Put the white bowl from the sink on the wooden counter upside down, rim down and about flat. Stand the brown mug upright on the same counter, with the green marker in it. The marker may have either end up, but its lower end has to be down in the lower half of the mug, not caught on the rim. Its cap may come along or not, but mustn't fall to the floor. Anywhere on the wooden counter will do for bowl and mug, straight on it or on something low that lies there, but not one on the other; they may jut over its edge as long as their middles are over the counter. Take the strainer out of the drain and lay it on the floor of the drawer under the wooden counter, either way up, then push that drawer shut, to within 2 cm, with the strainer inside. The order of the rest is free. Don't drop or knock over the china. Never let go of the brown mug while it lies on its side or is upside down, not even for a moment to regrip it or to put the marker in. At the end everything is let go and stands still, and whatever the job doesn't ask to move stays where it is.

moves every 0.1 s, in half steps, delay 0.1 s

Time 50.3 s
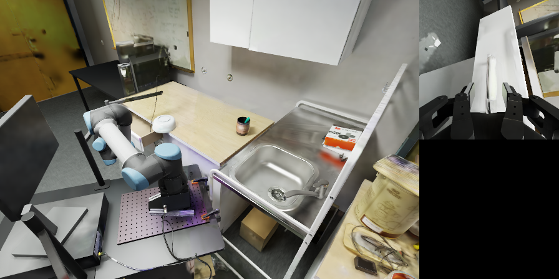C537 R312728573487533593529411535040

R606468396486512502500
R610466404487514501500
R614462408487516501500
R619458417487516501500
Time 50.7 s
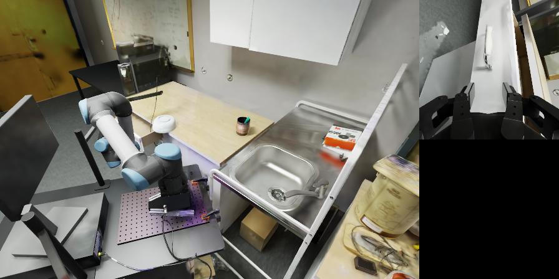C537 R331722554493542591532415542040

R624456420486518499500
R628454430486518499500
R630454436486520499500
R637456446486520499500
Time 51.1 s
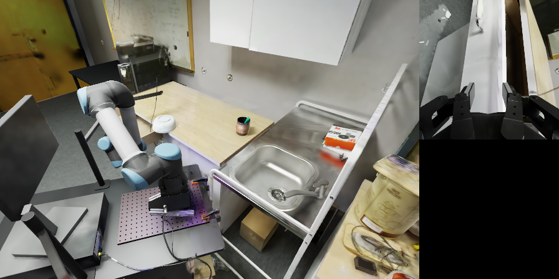C537 R353715539503550587537419545040

R639456449483522499500
R644460458482524500500
R645462465480526502500
R649470478479530503500
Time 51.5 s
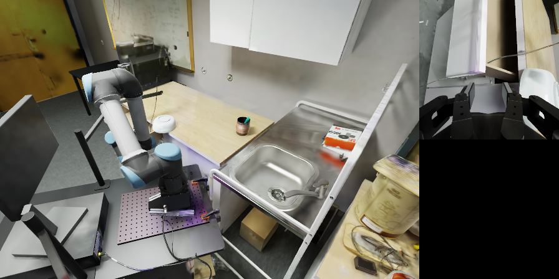C537 R378707530514559580543424549040

R653474486476532503500
R654480490476536506500
R655482489476536506500
R654484487477536507500
